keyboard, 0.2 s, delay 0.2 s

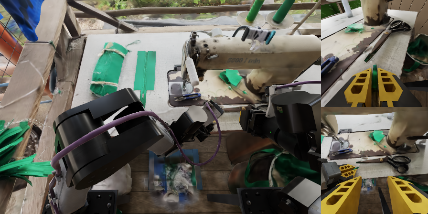R 279 437 203, 2 72 69, 100 0 -3, 49. L 182 554 244, 73 46 50, 57 0 -82, 8. Camera 566, 0 88 47, 100 0 0

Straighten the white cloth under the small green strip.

L> a25 r10 s9 i1 q3 x8
